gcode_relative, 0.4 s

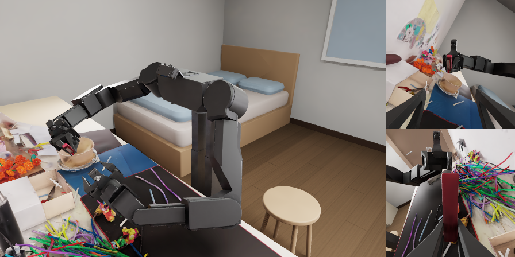R 416 -203 226, 7 96 -26, 88 -18 -43, 16. L 425 14 245, 11 -97 21, -87 1 50, 66. Camera 684 778 730, -61 -67 -41, -74 67 0

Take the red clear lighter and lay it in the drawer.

T1 G91 G1 X26.6 Y-54.4 Z-36.8 A-24.3 B0.5 C2.1 S0.0
T2 G91 G1 X-1.5 Y5.3 Z-0.8 A-0.2 B0.1 C-0.2 S69.7
